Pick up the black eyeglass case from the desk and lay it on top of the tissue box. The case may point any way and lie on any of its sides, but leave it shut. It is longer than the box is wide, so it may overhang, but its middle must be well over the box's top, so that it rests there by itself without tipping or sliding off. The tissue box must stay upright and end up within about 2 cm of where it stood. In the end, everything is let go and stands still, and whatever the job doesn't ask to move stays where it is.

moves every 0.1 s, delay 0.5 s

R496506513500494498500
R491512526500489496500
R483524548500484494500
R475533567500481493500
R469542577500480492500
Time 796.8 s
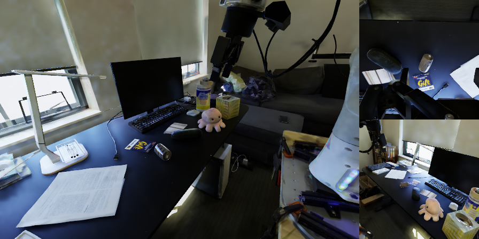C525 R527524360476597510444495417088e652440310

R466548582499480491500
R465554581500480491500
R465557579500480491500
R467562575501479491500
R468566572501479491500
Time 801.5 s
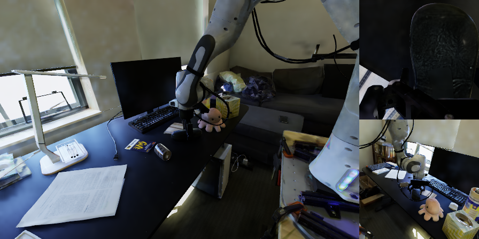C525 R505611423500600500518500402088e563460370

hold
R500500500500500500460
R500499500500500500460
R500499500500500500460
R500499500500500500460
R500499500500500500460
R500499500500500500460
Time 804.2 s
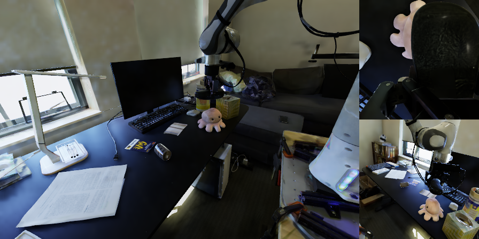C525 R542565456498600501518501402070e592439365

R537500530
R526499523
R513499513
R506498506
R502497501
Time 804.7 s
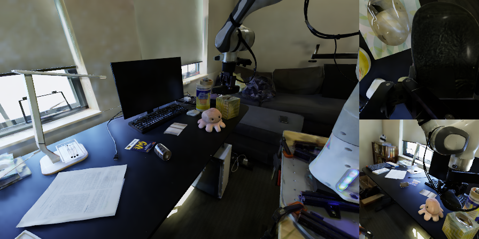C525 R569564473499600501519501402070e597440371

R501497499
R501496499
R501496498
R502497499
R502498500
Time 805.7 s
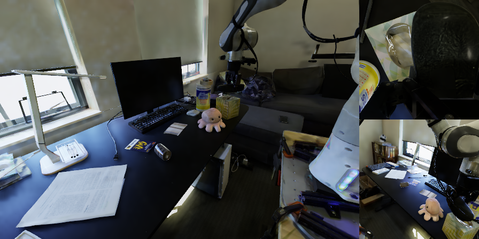C525 R578564480499600499519500402070e598443376

hold
hold
hold
hold
hold
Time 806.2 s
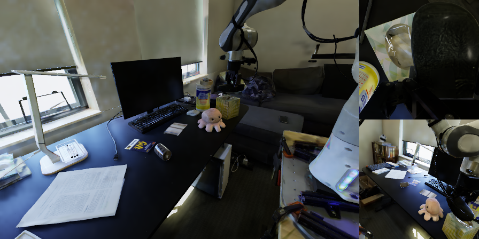C525 R578564480500600499519499402070e597444376

R500505514
R501511528
R502515538
R503516535
R504522527
R502524518
R501524512
R500521509
R500517509
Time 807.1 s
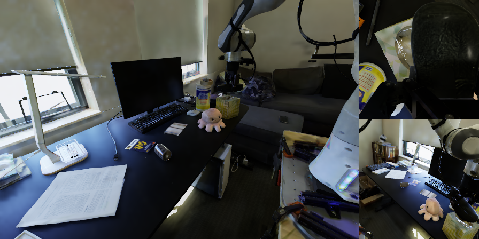C525 R578565486500600500518500402070e596446380

R500514509
R499512509
R499511508502499502490
R499511508502499502490
R499512508502499502490
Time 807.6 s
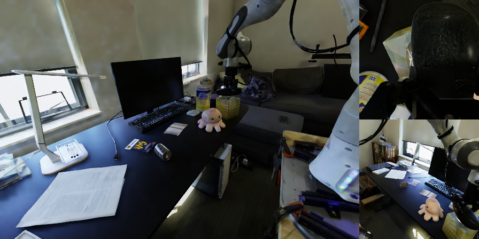C525 R579573491501600498518498402070e594453387

R499509507502499502490
R499506506502499502490
R499504505502499502490
R499502505502499502490
R499502505502499502490
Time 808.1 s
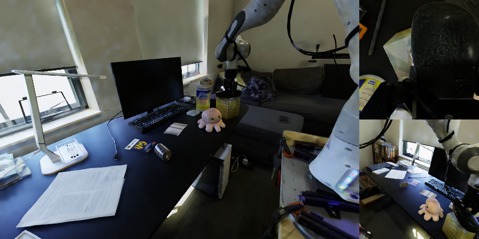C525 R579577492502600498518497402070e593455389

R499502505502499502490
R500502503
R501502502
hold
hold
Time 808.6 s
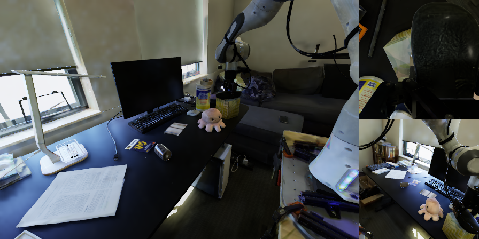C525 R579579493502600498518498402070e593456390

hold
hold
hold
hold
hold
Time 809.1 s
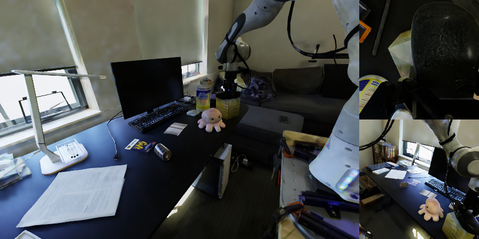C525 R579579494500600500518500402070e594456390

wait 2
R500499499500500500518
R500499499500500500518
R500499499500500500518
R500499498500500500512
R500484498
R500469498
R501447498
R502429496
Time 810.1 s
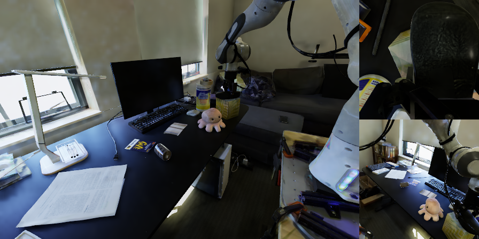C525 R579579494500600500519500402081e594456390

R504418494
R505414494498500498500
R506439494498501497500
R506465494498502496500
R506489495498502496500
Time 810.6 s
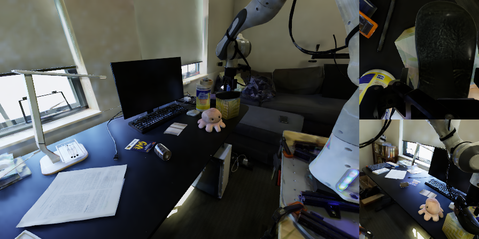C525 R578572495498600501519502402088e595454388

R506501496497502496500
R506503497497502496500
R506502497497502496500
R504501499498502496500
R502499502
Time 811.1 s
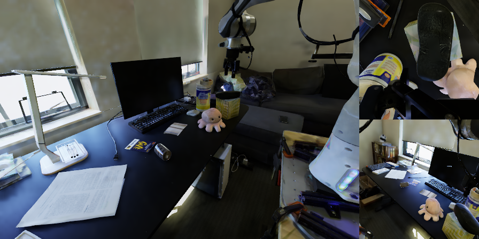C525 R577547494496600502520503402088e599446380

R500499503
R500499503
R500500502
hold
hold
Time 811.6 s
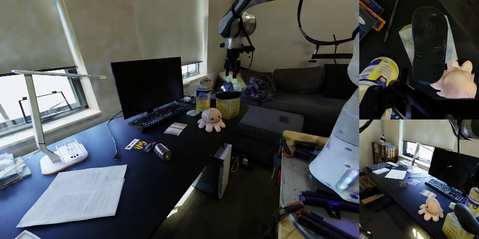C525 R579548493499600499519500402088e599446380

hold
hold
hold
hold
hold
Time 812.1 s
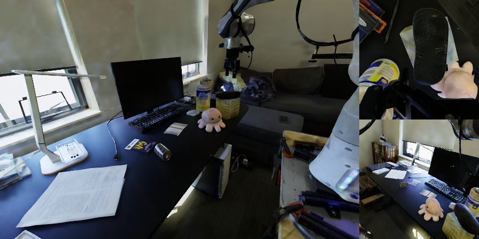C525 R579548494500600499518499402088e598447381

hold
hold
hold
hold
hold
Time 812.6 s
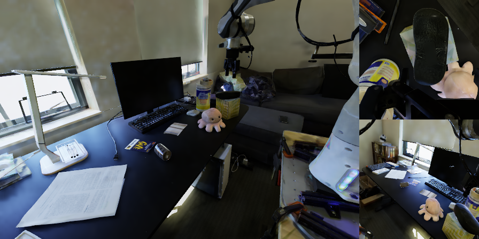C525 R579548494500600499518499402088e598447381

hold
hold
hold
hold
hold
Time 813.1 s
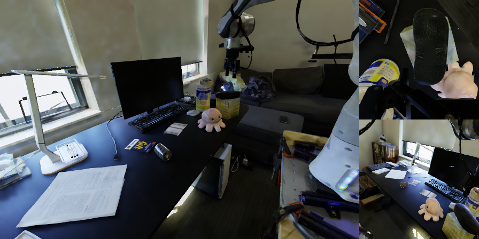C525 R579548494500600499518499402088e598447381

done
